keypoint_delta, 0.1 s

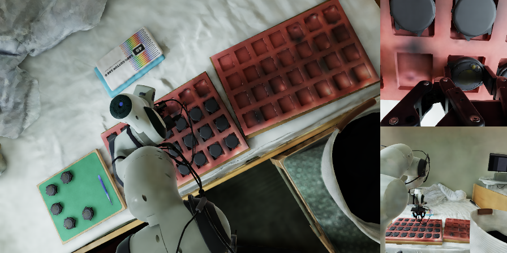R -358 1087 142, -3 100 4, -85 -1 -53, 46. Camera 1137, -20 98 9, 98 20 0

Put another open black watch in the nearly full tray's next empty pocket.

R500501502465500484533501527
